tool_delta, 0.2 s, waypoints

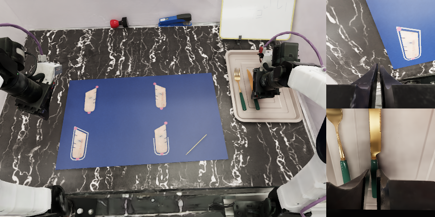R 340 681 394, 0 90 43, 100 1 -1, 12. L -366 582 270, 5 99 15, 96 -1 -27, 0. Camera 702, -1 90 44, 100 1 0

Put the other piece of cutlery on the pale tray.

R502501496500500499522 L499501501500500500500
